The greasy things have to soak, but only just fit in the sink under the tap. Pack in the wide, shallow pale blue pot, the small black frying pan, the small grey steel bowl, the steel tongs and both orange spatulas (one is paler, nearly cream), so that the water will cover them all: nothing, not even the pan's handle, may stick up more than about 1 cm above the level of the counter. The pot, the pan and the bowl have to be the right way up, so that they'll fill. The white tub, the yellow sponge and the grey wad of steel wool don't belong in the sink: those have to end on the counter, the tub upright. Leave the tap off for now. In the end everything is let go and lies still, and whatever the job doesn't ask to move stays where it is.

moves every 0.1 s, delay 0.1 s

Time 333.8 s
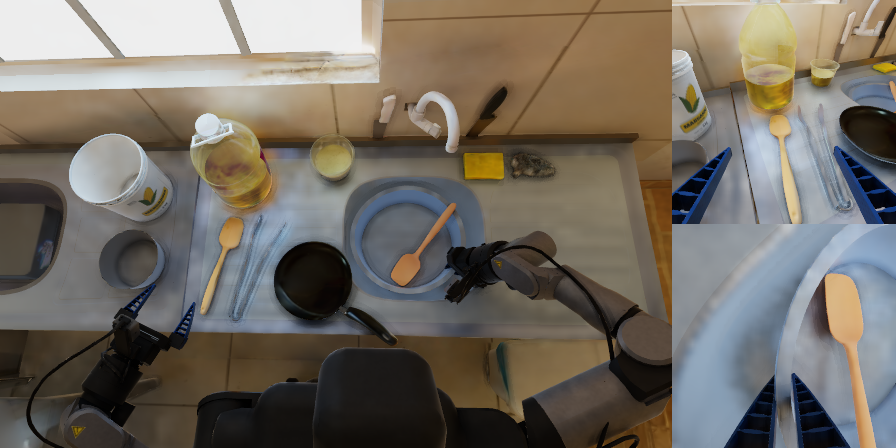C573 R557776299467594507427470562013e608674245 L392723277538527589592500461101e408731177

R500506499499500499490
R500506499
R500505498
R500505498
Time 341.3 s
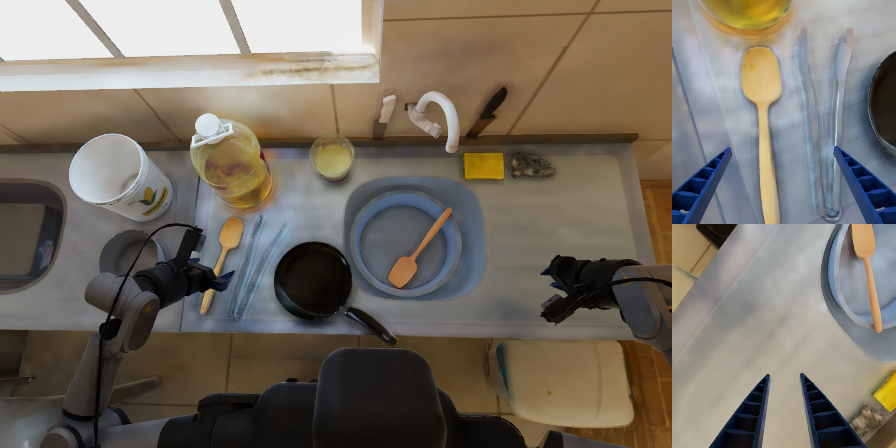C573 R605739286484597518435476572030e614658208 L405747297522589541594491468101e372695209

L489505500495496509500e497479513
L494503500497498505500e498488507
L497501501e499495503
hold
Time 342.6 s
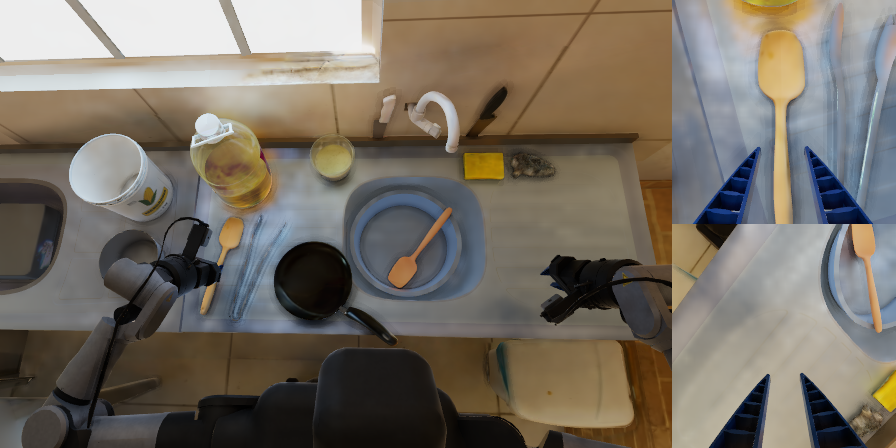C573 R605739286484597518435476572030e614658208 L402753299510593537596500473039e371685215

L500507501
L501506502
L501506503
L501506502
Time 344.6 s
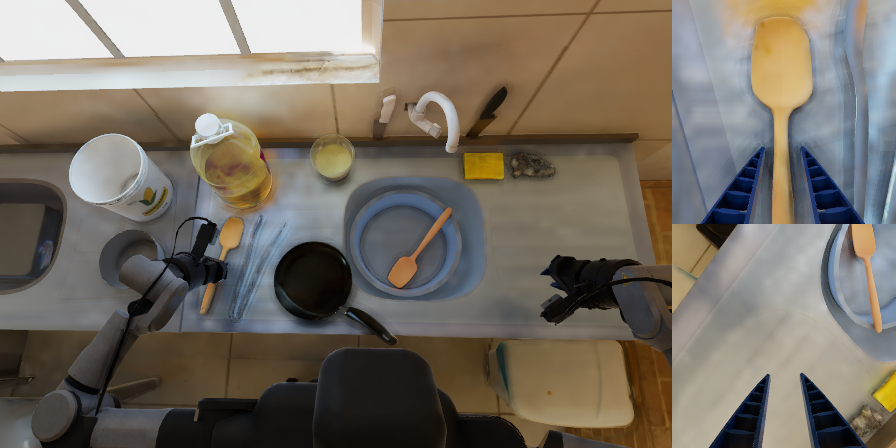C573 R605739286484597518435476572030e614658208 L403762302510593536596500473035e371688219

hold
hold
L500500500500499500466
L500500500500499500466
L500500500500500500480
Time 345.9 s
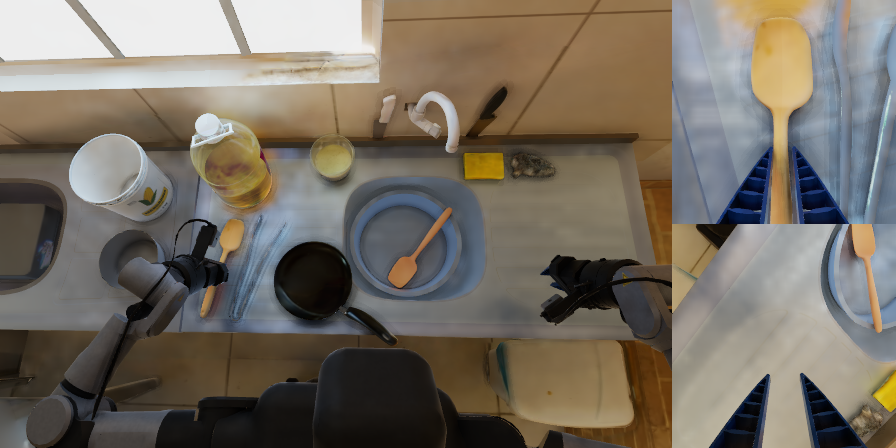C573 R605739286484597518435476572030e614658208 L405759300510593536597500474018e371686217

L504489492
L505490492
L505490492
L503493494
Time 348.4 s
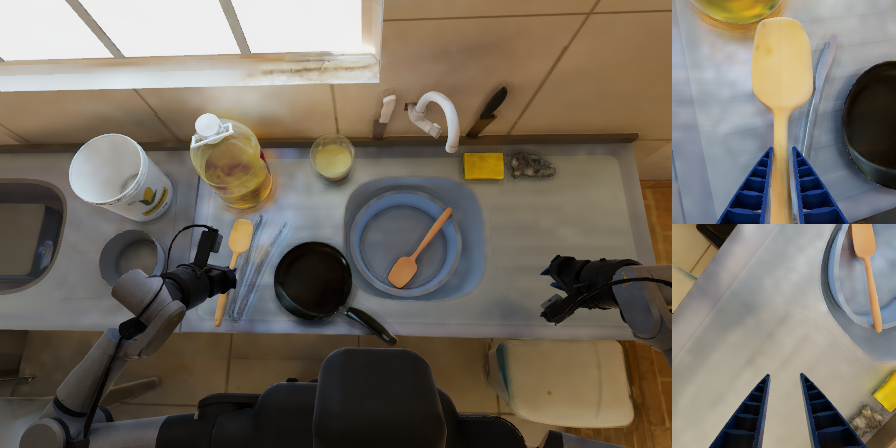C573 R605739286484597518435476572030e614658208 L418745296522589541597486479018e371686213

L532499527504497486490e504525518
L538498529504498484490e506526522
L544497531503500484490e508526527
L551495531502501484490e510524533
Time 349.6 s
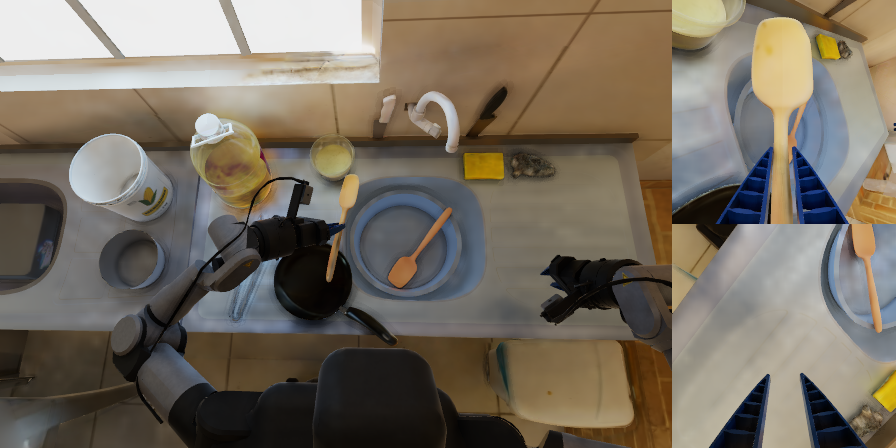C573 R605739286484597518435476572030e614658208 L490738320572561534570436468018e392706254

L572494492502512501490e538482543
L567497488503513504490e539477539
L560500488504512505490e540474535
L553502488505511507490e539472529
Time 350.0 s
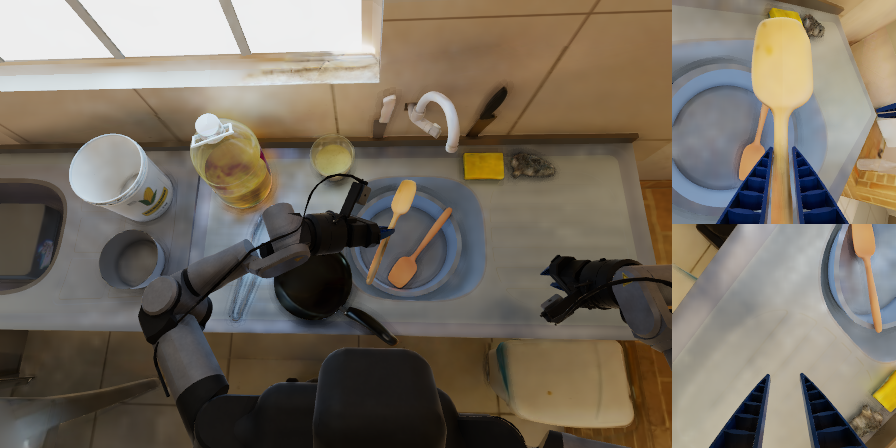C573 R605739286484597518435476572030e614658208 L519737315576561523564438455018e407699270

L544505488506510508490e539470524
L537506490508509509490e537469519
L529508494508507510490e535470514
L524507497508506509490e533472510
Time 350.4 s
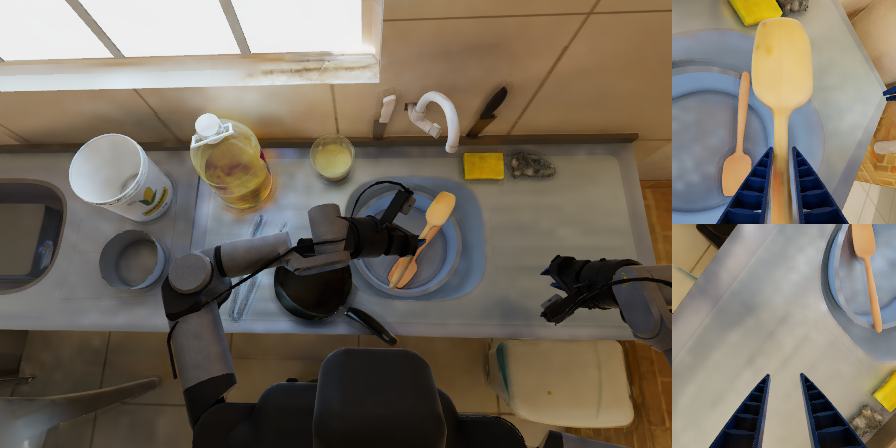C573 R605739286484597518435476572030e614658208 L534739310572567519563448443018e421689279

L518507500508505508490e529474507
L513506502508504508490e525476504
L509504503507504507490e521479502
L507502504506503505490e517484501
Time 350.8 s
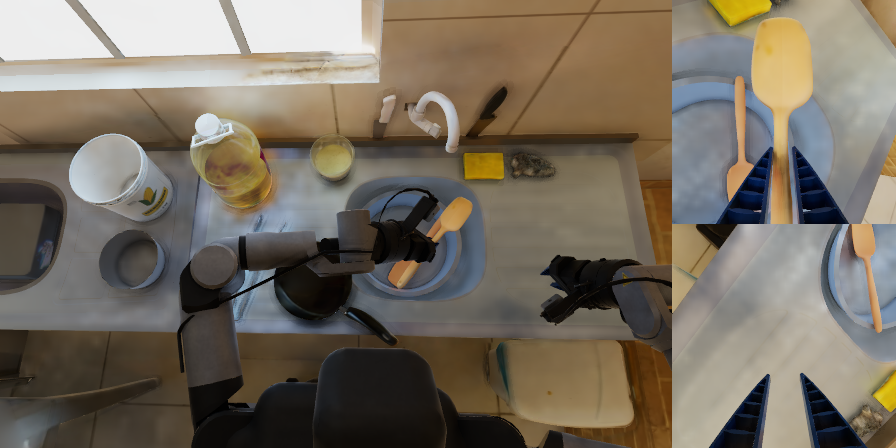C573 R605739286484597518435476572030e614658208 L542743309565573522564463433018e434678281

L504502504505502504490e512488500
L503501503503501502490e508493500
L502499502e504497500
hold
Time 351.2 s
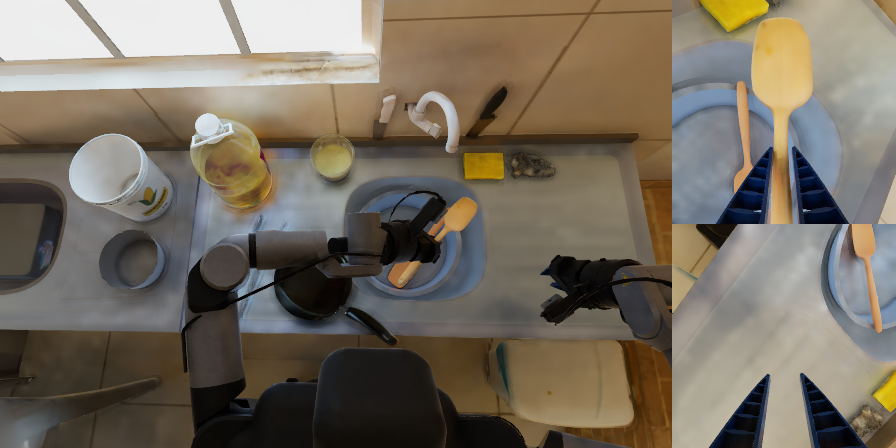C573 R605739286484597518435476572030e614658208 L544744310562574524564469430018e439674281

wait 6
L500506501
L501512502
L500516501
L500516501
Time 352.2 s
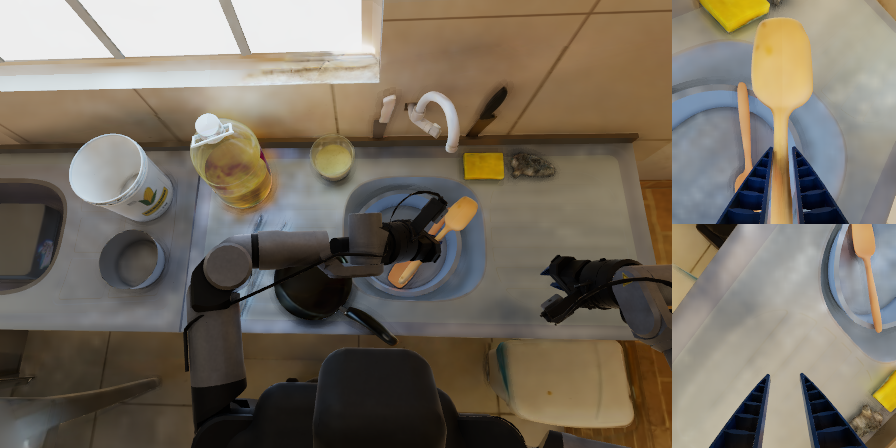C573 R605739286484597518435476572030e614658208 L545746311562574525564470429018e439675281

L500516501
L501516501e501519501
L501516501e500520500
L501516501
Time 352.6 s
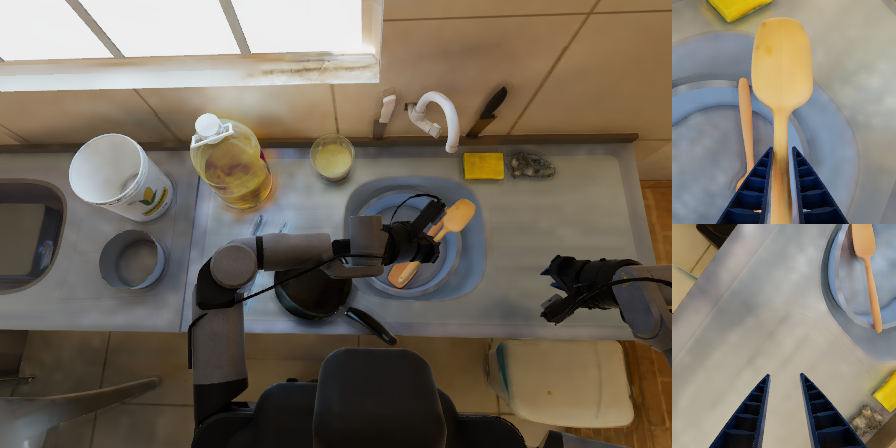C573 R605739286484597518435476572030e614658208 L545751312562574525564470429018e440680282

L500510501
L500511500
L501513501
L501517501
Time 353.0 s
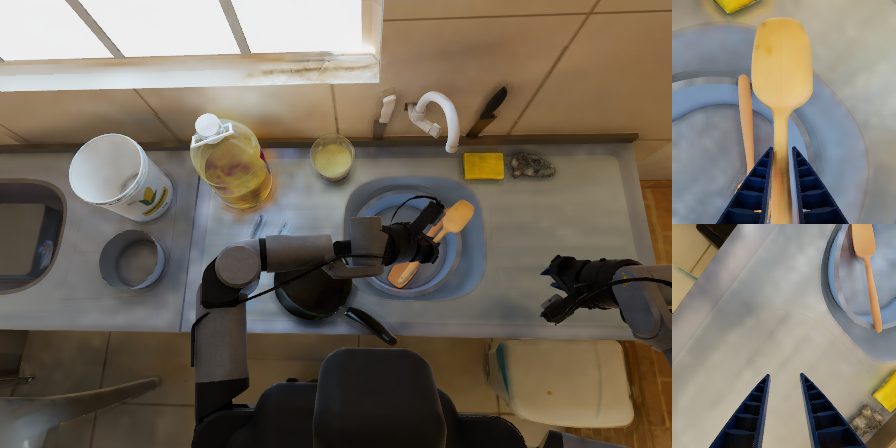C573 R605739286484597518435476572030e614658208 L545757312562574525564470429018e441684282

L501516501e501518498
L500516501e501519498
L501516501
L501515501
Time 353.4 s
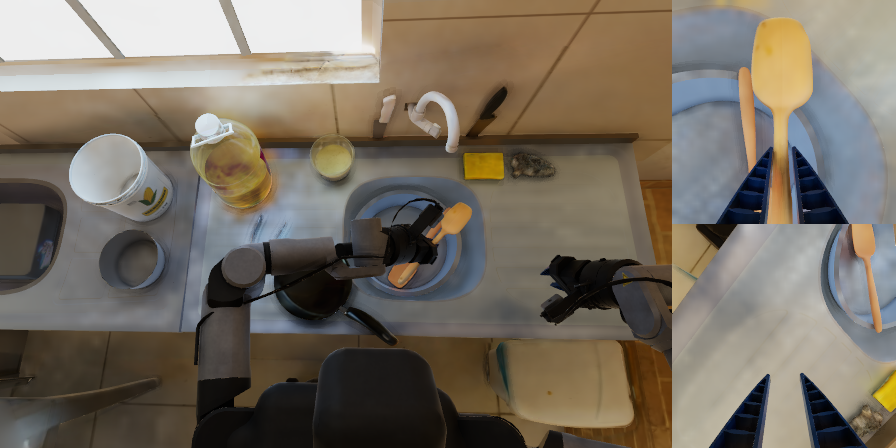C573 R605739286484597518435476572030e614658208 L546763313562574525564470429018e442690281

L501515500499501500490
L500511500
L500510500
L501511500
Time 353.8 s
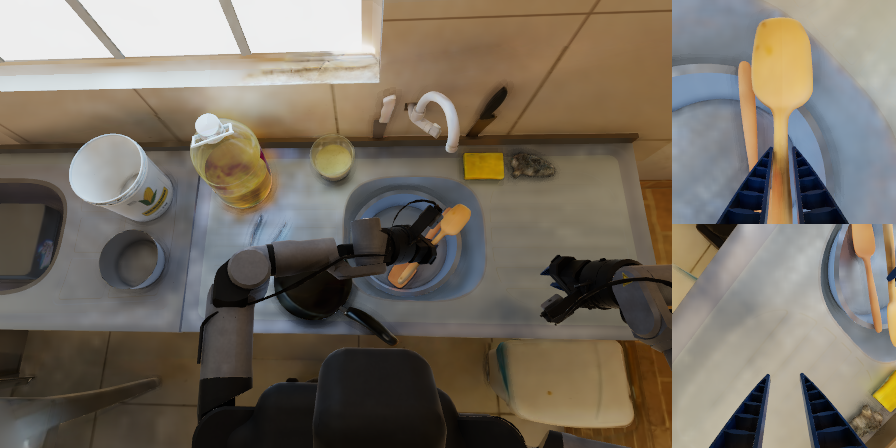C573 R605739286484597518435476572030e614658208 L546767314562575524563470429018e443693281

L500512500
L500511500
L500510500
L501509500
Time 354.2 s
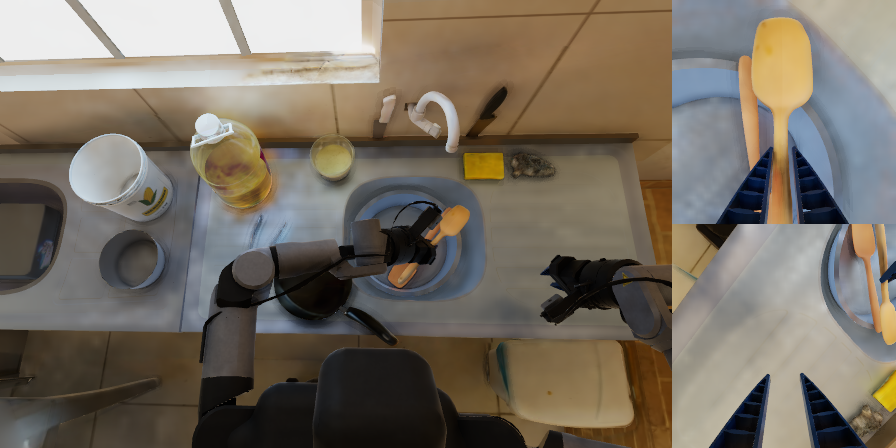C573 R605739286484597518435476572030e614658208 L546771314562575524563470429018e444695280

L500508500
L500508499
L500507500
L500507499
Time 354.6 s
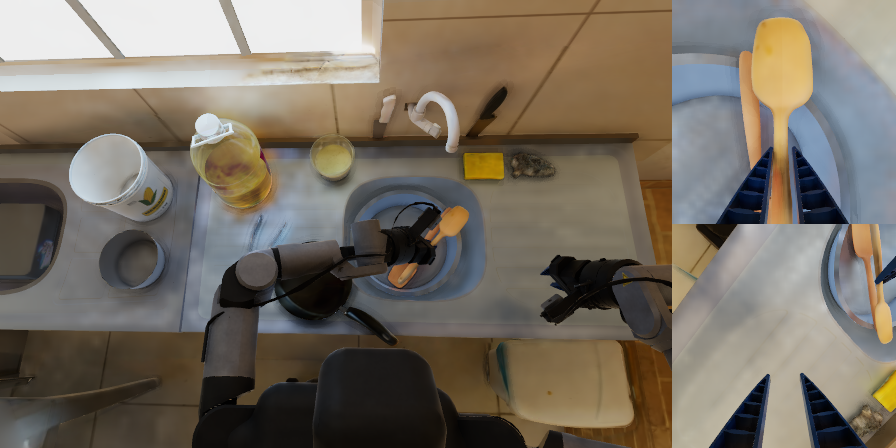C573 R605739286484597518435476572030e614658208 L547774315562575524563470429018e445697280

L500506499
L500506499
L500505500
L500505499
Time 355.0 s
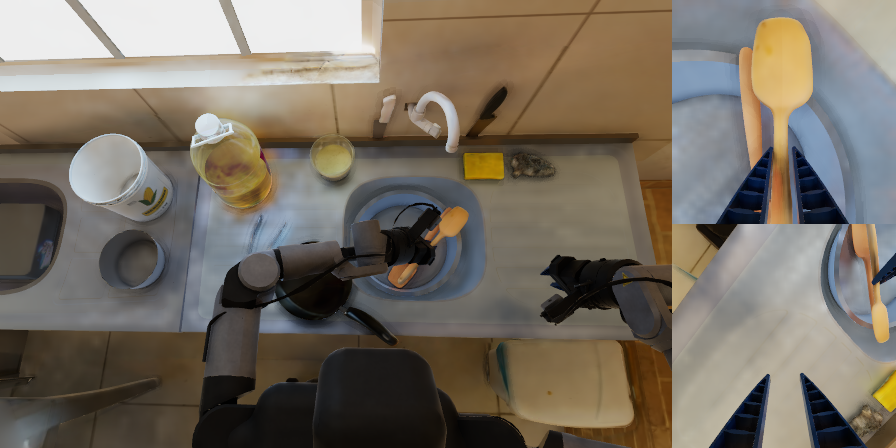C573 R605739286484597518435476572030e614658208 L547776315562575524563470429018e446698279

L500505499
L501506499
L500506500
L500506499
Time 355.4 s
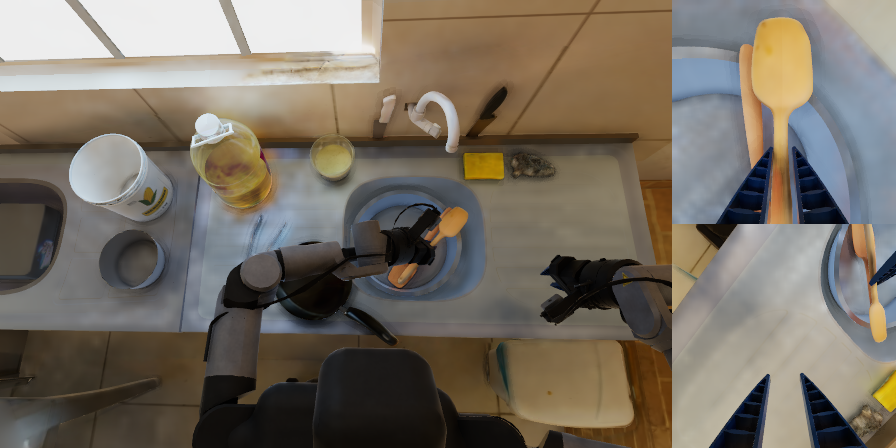C573 R605739286484597518435476572030e614658208 L547777315562575524563470429018e447699279

L500505499
L500505499499500500490
L500504500
L500503499
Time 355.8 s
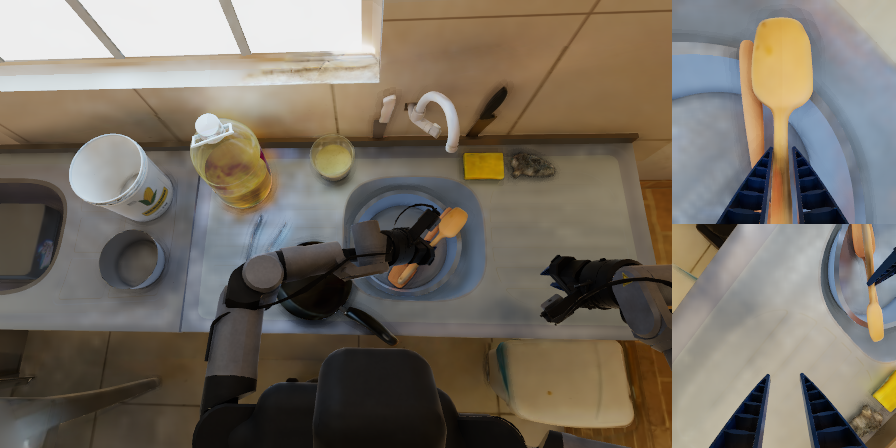C573 R605739286484597518435476572030e614658208 L547779316562575523564469429018e447700279

L500502498
L500501498
hold
hold
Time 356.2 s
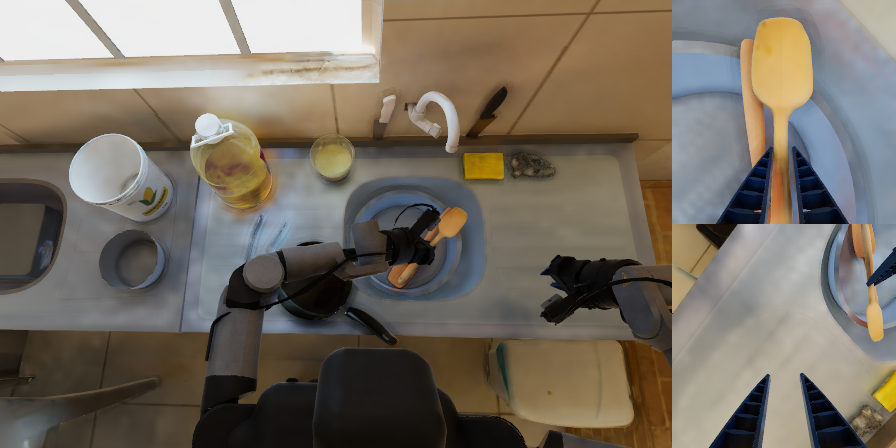C573 R605739286484597518435476572030e614658208 L547779316562575523564469429018e447700278

hold
hold
hold
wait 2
L500501501500500500514
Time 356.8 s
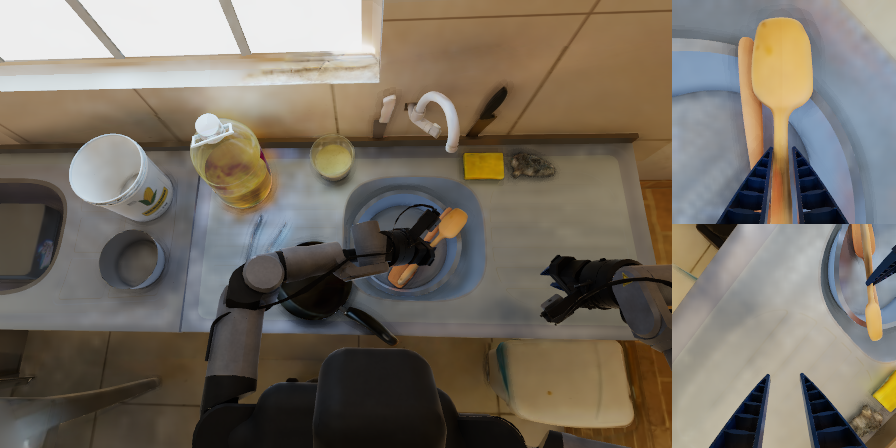C573 R605739286484597518435476572030e614658208 L547779315562575523563469429018e447700278

L500501501500500500513
L500500500499500500510
hold
hold
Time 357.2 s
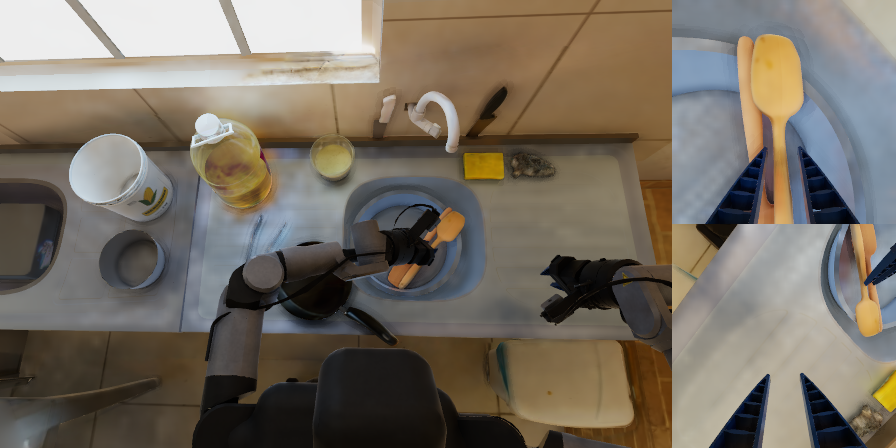C573 R605739286484597518435476572030e614658208 L547780315562575523563469429029e447700278

hold
hold
L497495499
L495490498
L494486499
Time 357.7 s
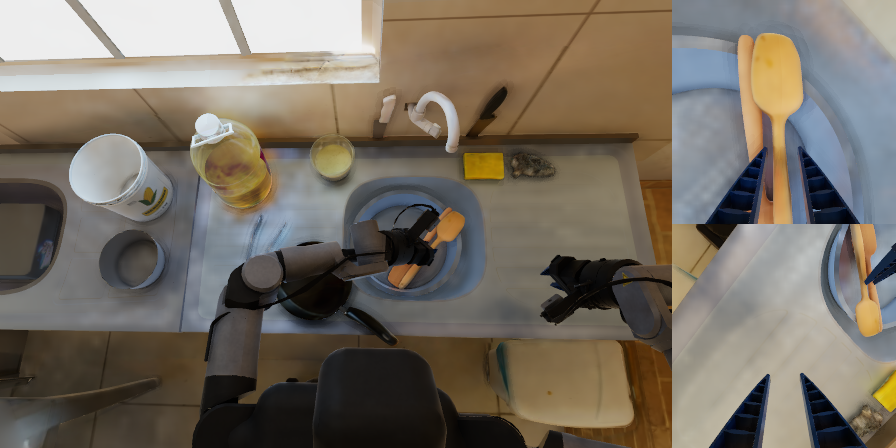C573 R605739286484597518435476572030e614658208 L546779315562575522564468430030e446700279

L494485498
L493485498
L493486498
L494486498
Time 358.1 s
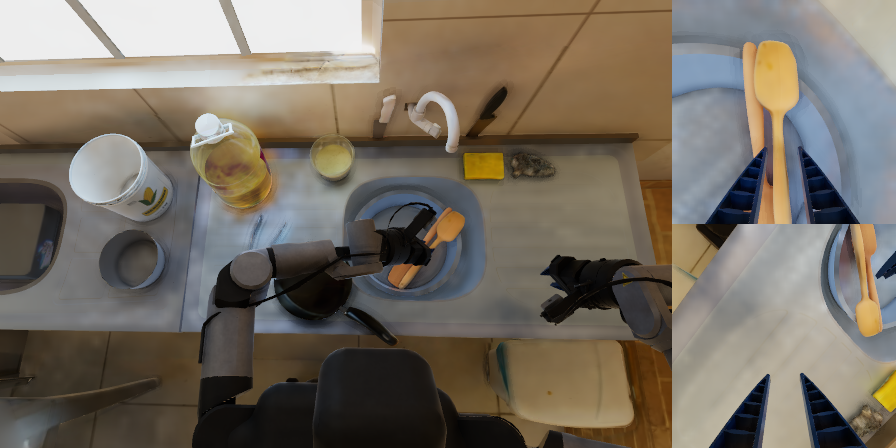C573 R605739286484597518435476572030e614658208 L543773314562575522564468430030e442696280

L494486498
L496489499
L495490499
L494488498
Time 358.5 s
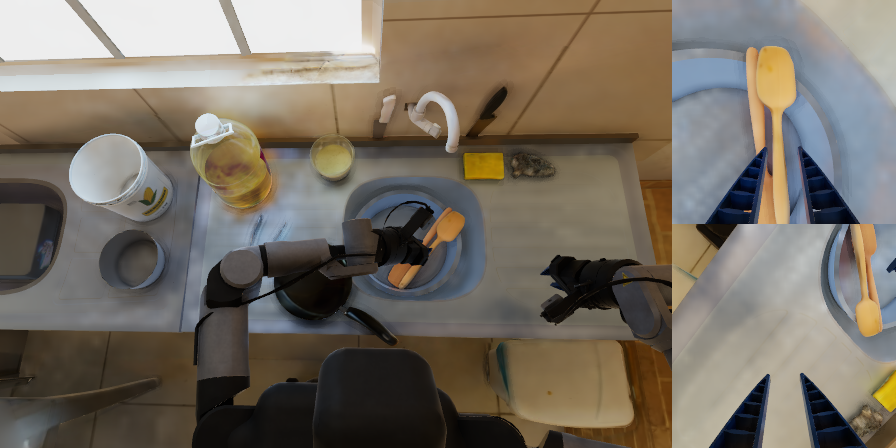C573 R605739286484597518435476572030e614658208 L541769313562575522564468430030e439693280

L494485499
L494485498
L494486498e488498499
L494486498e488500499
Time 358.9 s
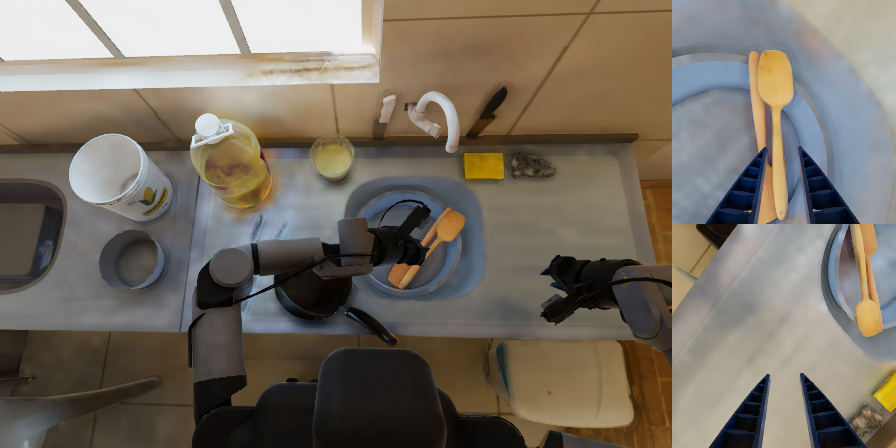C573 R605739286484597518435476572030e614658208 L539765312562575522563468430030e436690281

L494486497
L493487497
L495491498
L499495499
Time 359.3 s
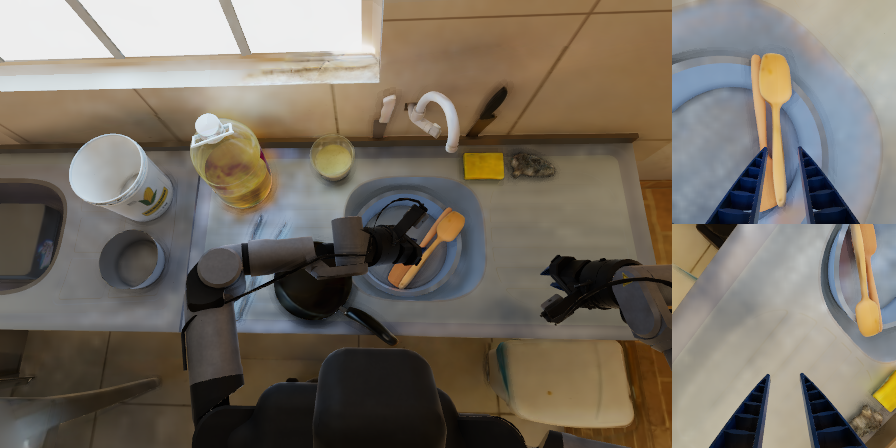C573 R605739286484597518435476572030e614658208 L536759311562575522563468430030e432689281

hold
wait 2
L499498500500500499500e497501499
L496497499499498498500e492505498
L491497499497497497500e486510496
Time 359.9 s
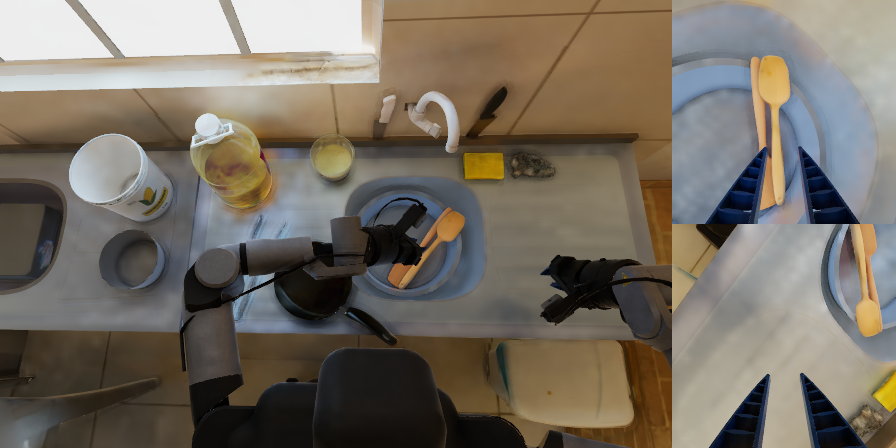C573 R605739286484597518435476572030e614658208 L536758311563574523564468430030e430689280

L486495498495496496500e480514493
L480492500494494495500e474518490
L474490501493493494500e469521486
L466490503493492494500e465522481
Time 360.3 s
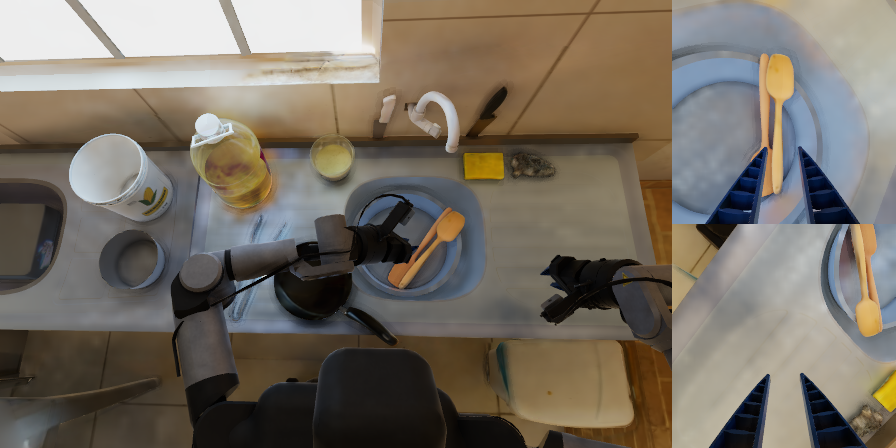C573 R605739286484597518435476572030e614658208 L531755311565573522566461435030e423694278

L457490505494491494500e461523476
L448491505495490495500e459522470
L439493505496489497500e458519465
L432495503498489500500e459516461
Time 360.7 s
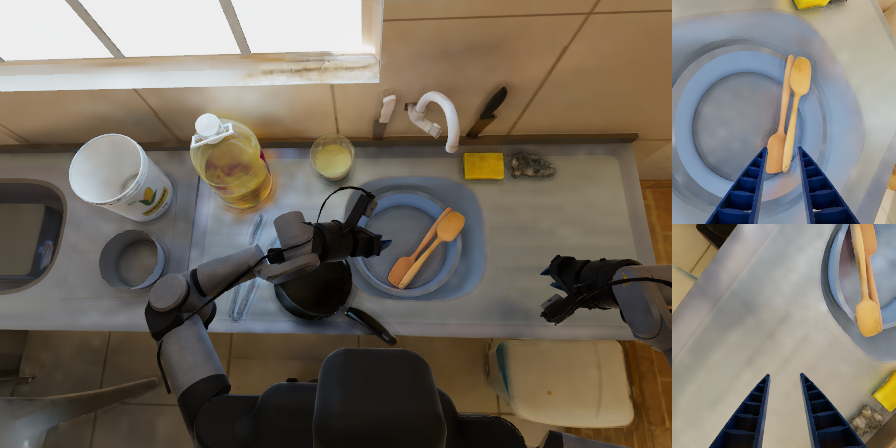C573 R605739286484597518435476572030e614658208 L510750314567570525570450449030e405703268

L426498499499490502500e460511457
L422499494499490505500e462506454
L419501489499490508500e465500453
L421501483500492510500e469495452
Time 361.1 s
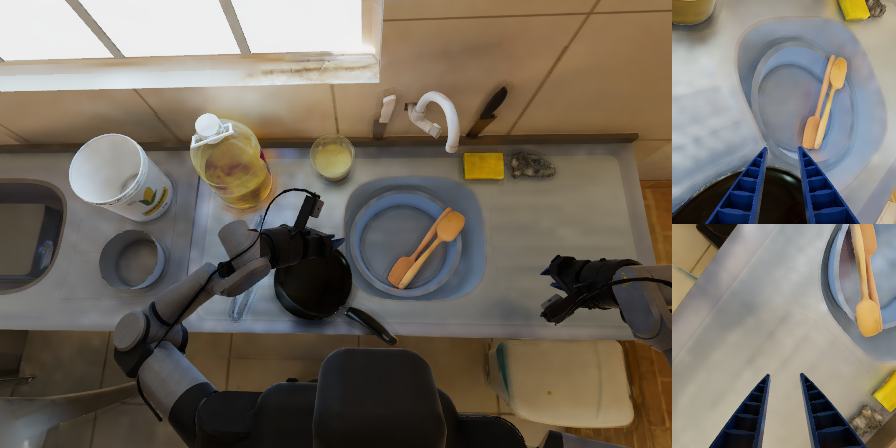C573 R605739286484597518435476572030e614658208 L479749314559574533579454460030e389707251

L424502478500493513500e473490454
L429500474500495515500e477485457
L435499471500497516500e481481461
L442499470499498516500e485479465
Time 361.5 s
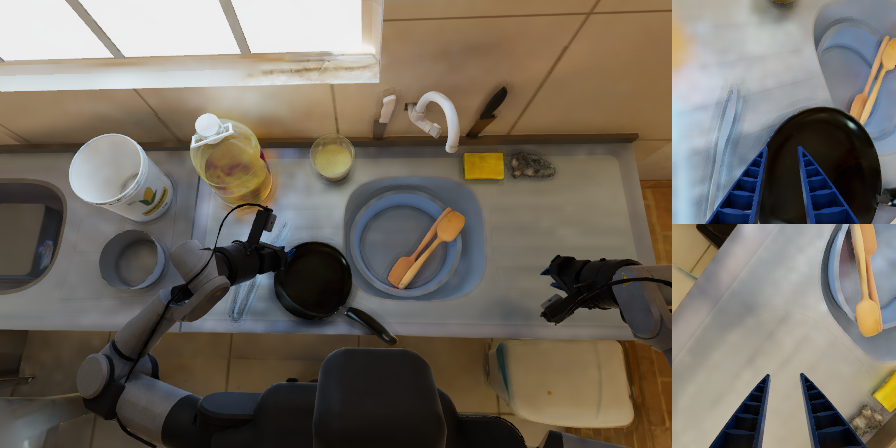C573 R605739286484597518435476572030e614658208 L449749306541583538590471467030e378702234

L451498471498500516500e488478471
L459497473498501515500e492479477
L466496476498501513500e494481481
L474497480498501511500e496484486
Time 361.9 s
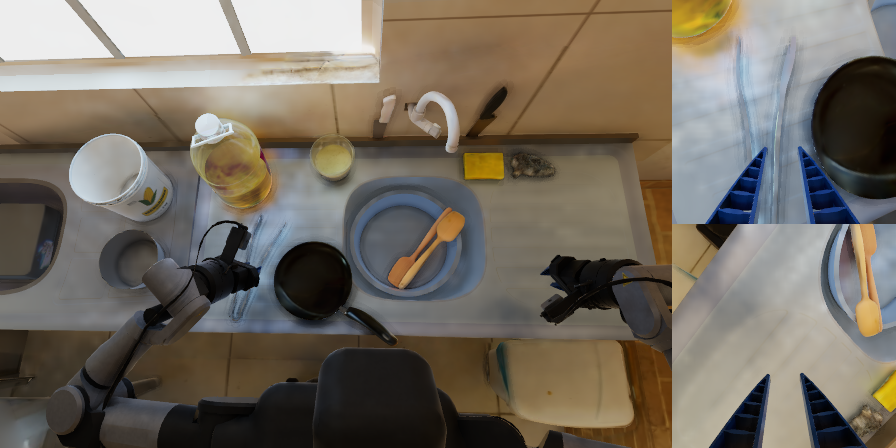C573 R605739286484597518435476572030e614658208 L430748297523590537594489467030e373695223

L482498486498502508500e497488491
L490499491499501505500e499493495
L496500496e499497498
hold
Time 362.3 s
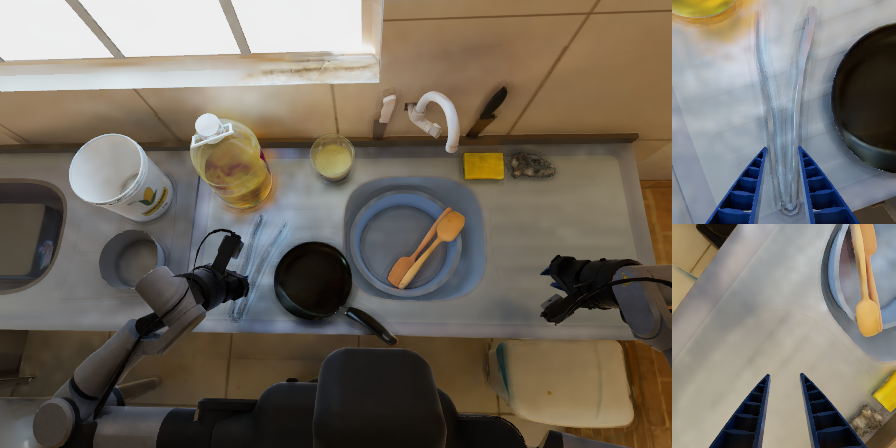C573 R605739286484597518435476572030e614658208 L422747291513593535594500466030e371690219

hold
hold
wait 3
L501505502500500500540
L503511504500500500540
